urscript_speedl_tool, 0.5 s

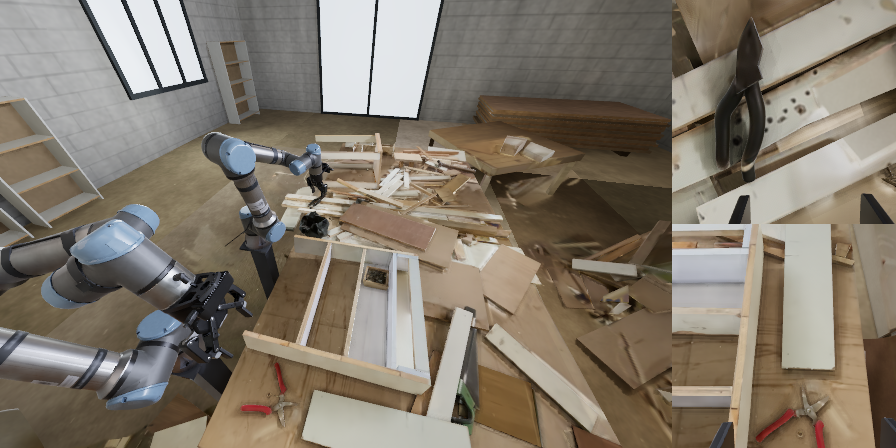R -211 515 232, 47 88 -8, -18 1 -98, 87. L -113 771 1218, 2 99 16, 81 8 -58, 68. Camera 929, 0 64 77, 100 0 0

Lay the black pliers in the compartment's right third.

speedl(in_tool([0.000, 0.000, 0.000, 0.00, 0.00, 0.00]), a=5) # right
rq_move(1) # right
speedl(in_tool([0.013, -0.054, 0.072, 0.01, 0.00, 0.00]), a=5) # left
rq_move(56) # left
